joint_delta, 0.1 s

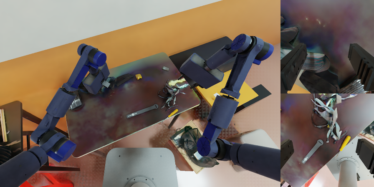R joints -59 107 101 -114 -5 123 21, 507 -225 211, 16 25 -95, -48 -82 -30, 67. L joints 34 105 -63 -67 -9 112 80, 539 214 104, 2 0 -100, -92 39 -2, 43. Base. Head 0 60. Camera 135 -1 751, 50 0 -87, 0 -100 0

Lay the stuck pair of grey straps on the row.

L501514547516475477387499 B500500500 E500500
